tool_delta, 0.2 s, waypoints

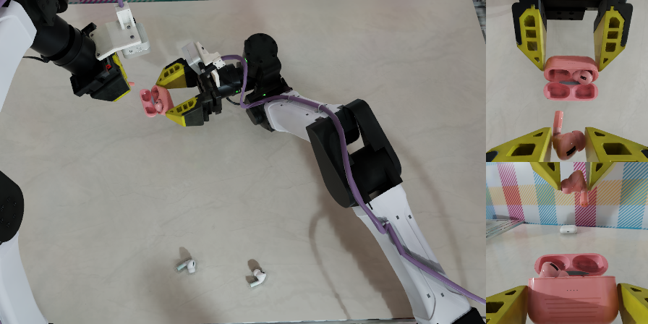R -146 698 445, -94 -4 -35, -35 3 94, 60. L -206 624 430, 42 90 11, 36 -6 -93, 22. Camera 795, -1 91 42, 100 1 0

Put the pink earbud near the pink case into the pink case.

R500500500500500500486 L503492520503497498498
